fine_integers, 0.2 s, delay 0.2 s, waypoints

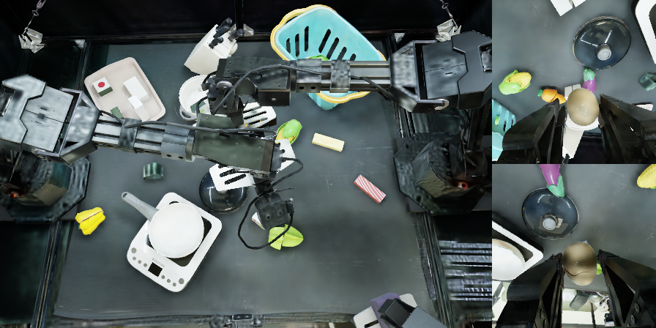R 8 1 142, -16 -6 -98, 30 -95 1, 41. L -13 -11 145, 27 10 -96, -37 93 0, 49. Camera -267 -10 806, 36 0 -93, -2 -100 -1
787,142,14239,30613,4649,-2641,4123,-1319,-1063,14539,-5348,28015,738,4898

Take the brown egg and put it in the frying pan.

792,154,14223,30672,4692,-2646,0,-1427,-987,14492,-5435,27997,771,892
